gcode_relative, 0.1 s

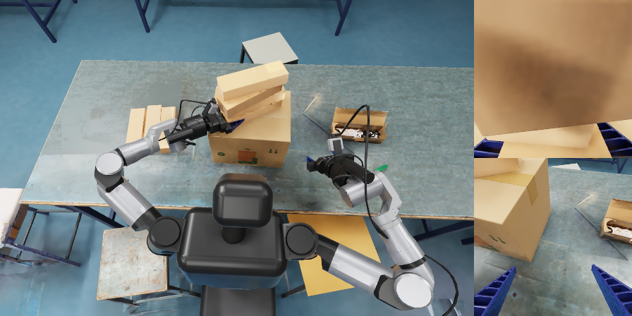R 338 -323 263, 77 20 -61, 25 -97 -1, 103. L 515 2 280, 48 -88 -6, -88 -48 2, 74. Camera -138 -25 1143, 46 3 -89, 4 -100 -1

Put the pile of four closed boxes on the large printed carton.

T2 G91 G1 X0.3 Y-0.6 Z-0.3 A0.0 B0.0 C0.0 S33.2
